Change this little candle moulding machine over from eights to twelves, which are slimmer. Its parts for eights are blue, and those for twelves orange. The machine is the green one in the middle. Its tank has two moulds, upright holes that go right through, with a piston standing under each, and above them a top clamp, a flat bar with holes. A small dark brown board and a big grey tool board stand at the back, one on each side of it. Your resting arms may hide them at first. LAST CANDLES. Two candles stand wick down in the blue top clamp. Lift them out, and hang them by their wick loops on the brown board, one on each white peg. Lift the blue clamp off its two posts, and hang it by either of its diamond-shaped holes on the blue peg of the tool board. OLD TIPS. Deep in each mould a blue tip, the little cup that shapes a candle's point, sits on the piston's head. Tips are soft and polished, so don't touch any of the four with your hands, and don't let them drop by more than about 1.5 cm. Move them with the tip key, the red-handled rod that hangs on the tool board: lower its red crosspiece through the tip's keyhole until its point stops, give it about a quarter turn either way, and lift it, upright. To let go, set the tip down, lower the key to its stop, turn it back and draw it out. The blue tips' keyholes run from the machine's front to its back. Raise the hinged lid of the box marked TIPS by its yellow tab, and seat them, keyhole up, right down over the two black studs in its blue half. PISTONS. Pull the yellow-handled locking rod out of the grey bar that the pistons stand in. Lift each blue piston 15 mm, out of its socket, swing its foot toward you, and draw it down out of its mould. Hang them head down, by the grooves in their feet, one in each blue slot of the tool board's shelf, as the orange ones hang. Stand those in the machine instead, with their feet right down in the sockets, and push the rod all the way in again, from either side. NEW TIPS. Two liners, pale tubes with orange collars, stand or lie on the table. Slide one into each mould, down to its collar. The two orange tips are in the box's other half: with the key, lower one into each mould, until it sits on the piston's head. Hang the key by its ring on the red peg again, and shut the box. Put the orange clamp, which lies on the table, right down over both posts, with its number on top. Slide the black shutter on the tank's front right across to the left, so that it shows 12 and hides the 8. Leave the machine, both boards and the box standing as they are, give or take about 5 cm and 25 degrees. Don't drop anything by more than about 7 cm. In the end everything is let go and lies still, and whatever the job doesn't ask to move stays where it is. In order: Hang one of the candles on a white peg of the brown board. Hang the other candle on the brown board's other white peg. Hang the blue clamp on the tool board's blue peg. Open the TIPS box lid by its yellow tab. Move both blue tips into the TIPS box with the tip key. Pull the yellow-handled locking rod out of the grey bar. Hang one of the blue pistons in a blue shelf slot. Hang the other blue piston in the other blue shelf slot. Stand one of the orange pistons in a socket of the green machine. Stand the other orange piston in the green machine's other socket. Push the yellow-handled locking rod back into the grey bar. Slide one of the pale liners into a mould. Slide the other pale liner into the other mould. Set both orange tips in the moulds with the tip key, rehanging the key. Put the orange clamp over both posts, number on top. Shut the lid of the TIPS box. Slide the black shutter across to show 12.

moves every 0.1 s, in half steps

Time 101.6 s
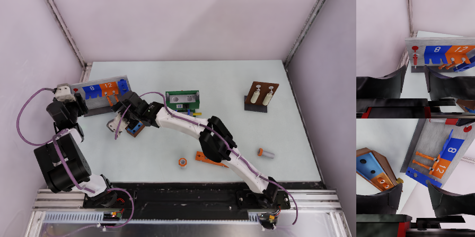C559 R442705393437561548450421535075 L386699396479524595598500522053

R516536498486500488500
R518536495486500488500
R518536495486500490500
R518534495486500490500
R517534493489500492500
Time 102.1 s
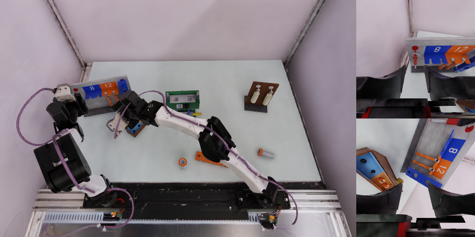C559 R442705394438563547449422536075 L386699396479524595598500522053

R518534495489500492500
R515534494491500491500
R515532494491500491500
R515532494491502491500
R515532494493502491500
